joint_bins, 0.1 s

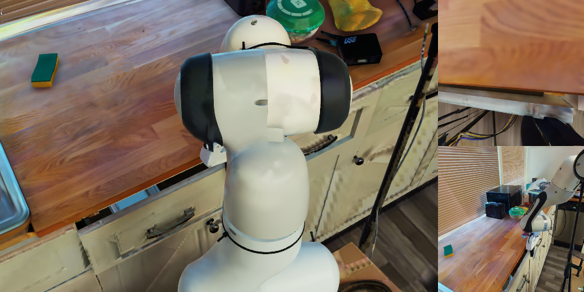R joints -16 5 -9 -149 20 147 -2, 366 -152 132, -6 23 -97, 7 -97 -23, 0. Camera -287 216 1212, 55 -28 -79, -45 -89 0

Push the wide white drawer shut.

129 130 129 131 129 129 128 0
